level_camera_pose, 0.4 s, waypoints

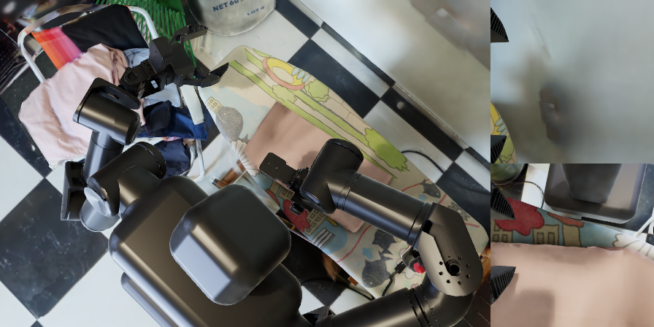R 146 1171 113, -1 100 0, 52 0 85, 52. L -54 1028 456, 83 24 50, 51 4 -86, 94. Camera 1221, 0 99 17, 100 0 0
R536793278499600500552500585052 L486757364583524550551504414094

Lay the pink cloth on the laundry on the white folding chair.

R544766275495599510551494586052
